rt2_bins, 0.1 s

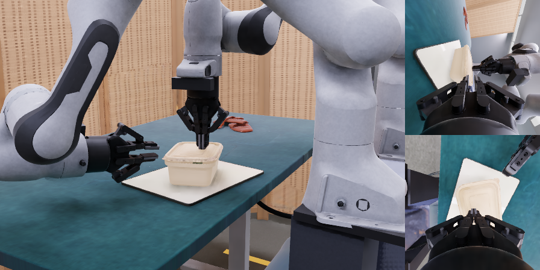R 330 251 99, 0 0 -100, 97 26 0, 1. L 383 381 94, -35 -93 -11, -14 -6 99, 16. Camera -232 1062 340, 56 -80 -22, -82 -57 0

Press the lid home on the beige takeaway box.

0 128 128 128 128 128 128 254 129 129 128 128 128 128 207
